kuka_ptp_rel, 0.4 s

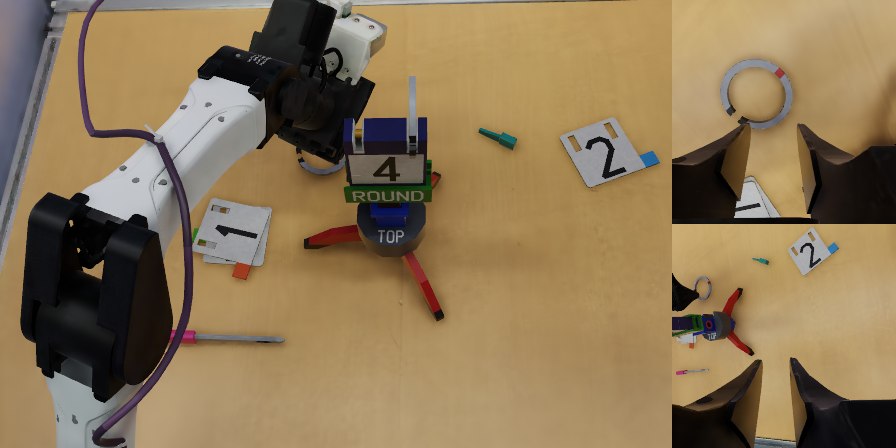R joints -1 68 85 -56 -10 25, 303 -256 312, 75 18 -63, -15 -89 -43, 24. L joints -21 128 107 -40 4 8, 492 117 64, 45 -23 -86, -48 -88 -2, 40. Camera 2 -2 854, 43 12 -90, 6 -99 -10

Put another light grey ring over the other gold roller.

R: PTP_REL {A1 -0.16, A2 -0.06, A3 -0.13, A4 0.14, A5 -0.26, A6 -0.13}
R: GRIP(25.2)
L: PTP_REL {A1 0.01, A2 0.00, A3 -0.17, A4 0.21, A5 0.12, A6 0.17}
L: GRIP(40.4)
